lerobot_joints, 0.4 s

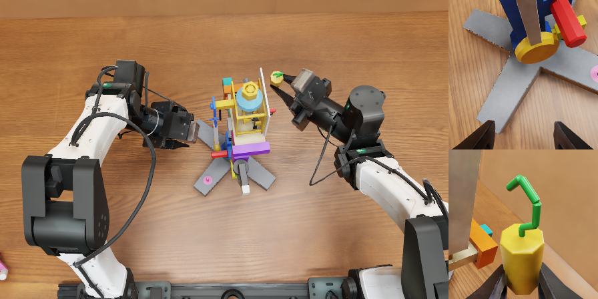R joints 7 89 41 37 -40 -24, 406 -87 231, 66 74 -13, 73 -60 32, 24. L joints -4 108 74 -49 39 98, 351 115 98, 3 -64 -77, -96 19 -19, 45. Camera 21 36 913, 34 -1 -94, -2 -100 0
{"right_j1.pos": 7.2, "right_j2.pos": 88.9, "right_j3.pos": 40.6, "right_j4.pos": 36.8, "right_j5.pos": -40.2, "right_j6.pos": -23.8, "right_grip.pos": 25, "left_j1.pos": -4.2, "left_j2.pos": 108.3, "left_j3.pos": 73.6, "left_j4.pos": -49.2, "left_j5.pos": 39.0, "left_j6.pos": 98.4, "left_grip.pos": 47}

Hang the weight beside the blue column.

{"right_j1.pos": 6.2, "right_j2.pos": 95.8, "right_j3.pos": 34.2, "right_j4.pos": 41.6, "right_j5.pos": -46.7, "right_j6.pos": -23.5, "right_grip.pos": 0, "left_j1.pos": -4.2, "left_j2.pos": 108.3, "left_j3.pos": 73.6, "left_j4.pos": -49.2, "left_j5.pos": 39.0, "left_j6.pos": 98.4, "left_grip.pos": 46}
